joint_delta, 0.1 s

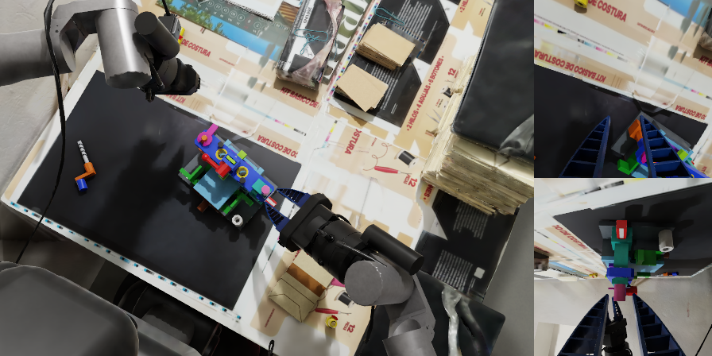R joints -29 -81 38 -115 -121 35 23, 362 -120 142, 24 76 -61, -96 26 -6, 31. L joints -89 57 -75 -86 88 76 16, 484 159 146, 21 -5 -98, 40 -91 13, 38. Camera 229 -168 971, 19 10 -98, 44 -90 0

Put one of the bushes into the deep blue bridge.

R522455462482479523449501 L513498482487441457498499
